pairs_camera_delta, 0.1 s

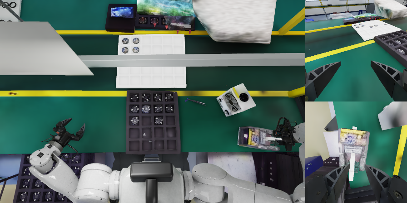R 662 181 898, 9 23 97, 10 -97 22, 40. L -428 120 964, 28 -60 75, 93 36 -6, 90. Camera 1113, 0 -23 -97

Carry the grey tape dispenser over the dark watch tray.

R: position x=+1 y=+11 z=+11 rotation rx=+0.0 ry=-0.1 rz=+2.1 grip=-1
